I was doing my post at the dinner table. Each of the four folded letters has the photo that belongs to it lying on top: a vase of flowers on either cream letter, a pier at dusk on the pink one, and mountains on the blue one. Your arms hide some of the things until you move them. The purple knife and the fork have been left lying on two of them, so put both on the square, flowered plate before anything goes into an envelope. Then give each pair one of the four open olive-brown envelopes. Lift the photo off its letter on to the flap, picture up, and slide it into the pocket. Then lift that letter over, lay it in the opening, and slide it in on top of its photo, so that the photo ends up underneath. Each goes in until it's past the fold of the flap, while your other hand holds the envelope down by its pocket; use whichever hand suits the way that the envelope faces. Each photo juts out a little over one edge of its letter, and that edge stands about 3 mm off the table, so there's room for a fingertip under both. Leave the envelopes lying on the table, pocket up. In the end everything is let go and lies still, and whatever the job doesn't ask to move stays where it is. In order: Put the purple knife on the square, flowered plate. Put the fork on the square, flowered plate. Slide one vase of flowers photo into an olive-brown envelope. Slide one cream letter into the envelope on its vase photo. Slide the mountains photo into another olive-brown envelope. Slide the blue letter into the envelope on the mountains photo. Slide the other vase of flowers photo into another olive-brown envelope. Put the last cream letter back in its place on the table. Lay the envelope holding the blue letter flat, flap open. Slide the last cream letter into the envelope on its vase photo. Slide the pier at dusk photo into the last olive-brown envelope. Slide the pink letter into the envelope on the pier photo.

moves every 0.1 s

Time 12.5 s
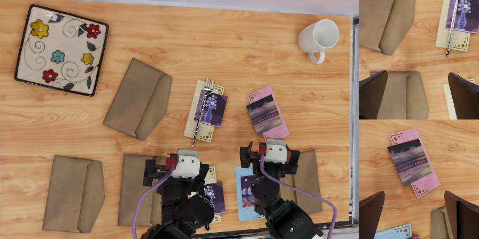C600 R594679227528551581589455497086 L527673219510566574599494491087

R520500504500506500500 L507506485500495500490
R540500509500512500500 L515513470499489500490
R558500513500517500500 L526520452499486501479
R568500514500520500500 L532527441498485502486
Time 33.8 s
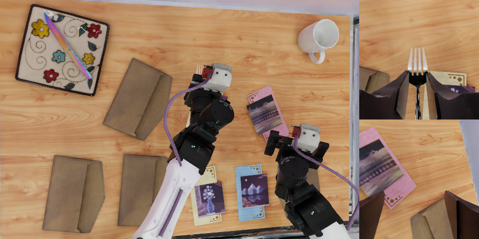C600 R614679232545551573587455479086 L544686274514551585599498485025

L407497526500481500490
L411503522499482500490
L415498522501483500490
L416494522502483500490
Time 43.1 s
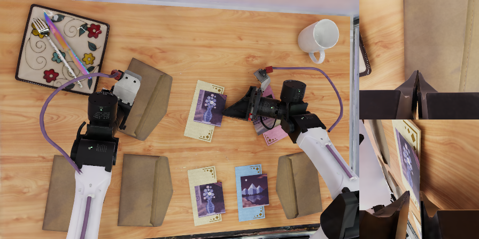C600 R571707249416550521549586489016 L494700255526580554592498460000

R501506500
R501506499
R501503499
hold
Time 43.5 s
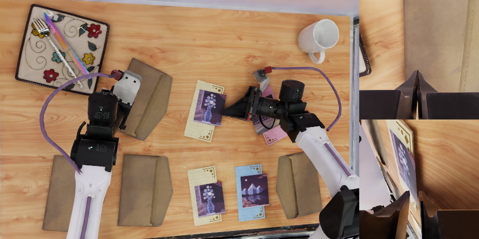C600 R572709249417551520550586488016 L494700255526580554592498460000

hold
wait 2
R497503501
R495507501
R495503501
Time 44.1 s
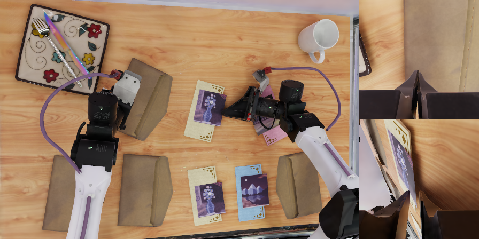C600 R571709249417552520550585487016 L494700255526580554592498460000

R495498501
R497497502
R498497502
R498497502
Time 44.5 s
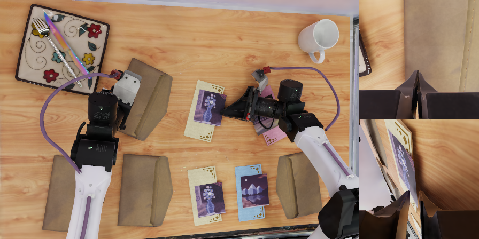C600 R571709249417552520550585487015 L494700255526580554592498460000

R498498501
R499498501
R498498501
R498498501
R499498501
R499498501
R500498501
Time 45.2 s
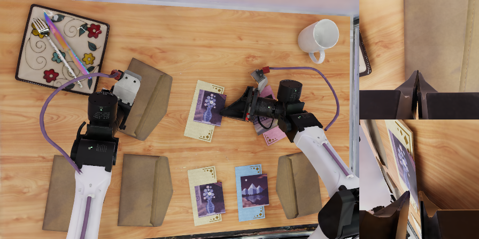C600 R570709249417552520550585487015 L494700255526580554592498460000

R500498502
R500498501
R500498501
hold
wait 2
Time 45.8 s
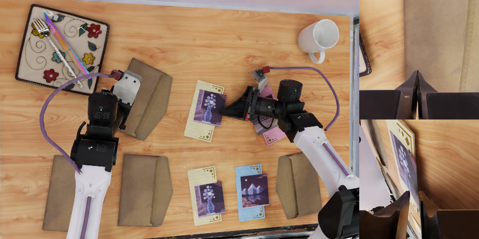C600 R570709249417552520550586488015 L494700255526580554592498460000

hold
R500498500500500500485
R499496500500500500485
R499496500500500500491 L501508502502500500500
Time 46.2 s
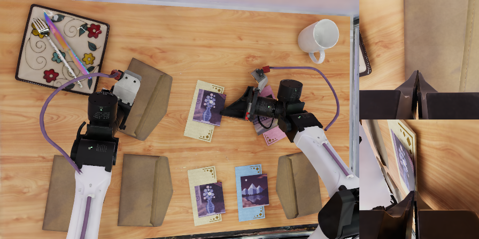C600 R570708249417551520550586488003 L494700255526580554592498460000

R500498500 L501517504503500500500
R499485501502500500500 L500522502
R498473503504500501500 L499524500500500500500
R498455504503501506498 L498522498498500501500
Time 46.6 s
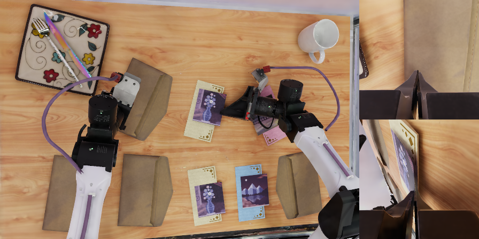C600 R570707250417551521550586489003 L494703255526578556592499460000

R498439504502502510498 L498523494495500501500
R479442501501506509498 L497523491493500502500
R461452497501510508498 L496522489493500502500
R442474488500512503498 L497520489493500502500
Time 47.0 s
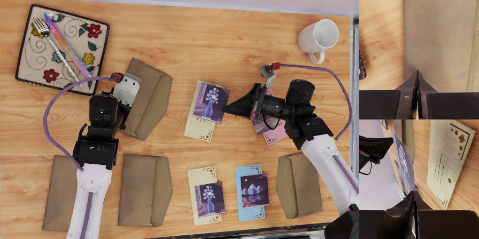C600 R564692250415545527544589488003 L493705254525579556592499460000

R429497480498513498498 L497518490494500502500
R432512484497513495498 L498516491494500502500
R442520490497513494498 L498516491494501501500
R462524501498511494498 L498516491494501501500
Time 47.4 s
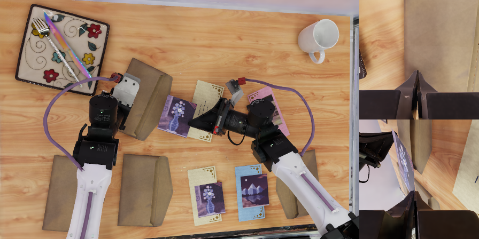C600 R540694241418550529547587484003 L493705254524580555592499461000

R476532508499508494498 L498516491494501501500
R487542513498506494498 L500515491494501501500
R489547515497505494498 L500511493496500501500
R490535513498503496498 L500510493496500501500
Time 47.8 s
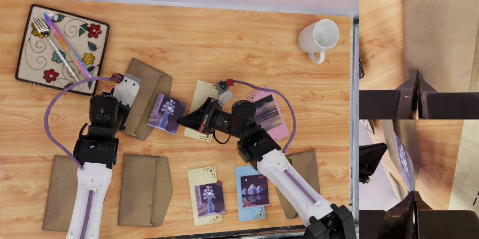C600 R535704243423555532551583478003 L493707254524580554592499460000

R488520510 L499510493496500501500
R491509508 L498510493496500501500
R496505507 L498510493496500501500
R499508505 L499509493496500501500
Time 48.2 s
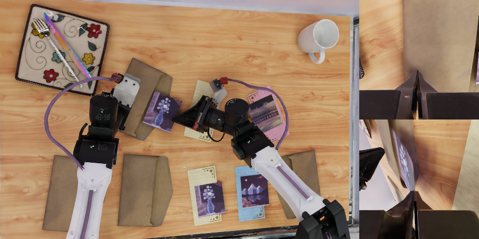C600 R533705244423556532551583479003 L493707254524580554592499460000

R500509504 L499509493496500500500
R500509504 L499509493496500500500
R500509503 L499509493496500501500
R500509503 L500509493496500501500
R500505502 L500509493496500500500
